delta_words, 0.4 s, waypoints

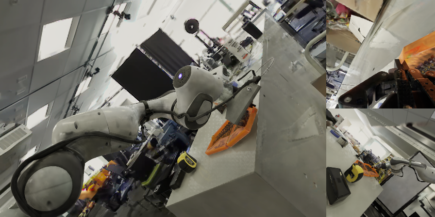R 160 294 745, 32 79 52, -95 26 19, 3. Camera 345, -9 7 99, 66 75 0

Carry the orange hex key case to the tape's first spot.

R left 12 up 11 near 68 tipnear 4 ccw 3 tipright 2 close 3
